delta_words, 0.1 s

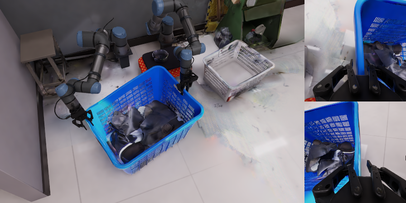R -432 1284 695, 41 83 -39, -82 14 -56, 45. L 221 1297 978, 3 94 -35, -82 -17 -54, 44. Camera 1650, -1 82 57, 100 1 0

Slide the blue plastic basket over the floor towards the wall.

R left 1 near 1 tipnear 1 close 1 L left 3 near 1 tipaway 1 ccw 1 open 1
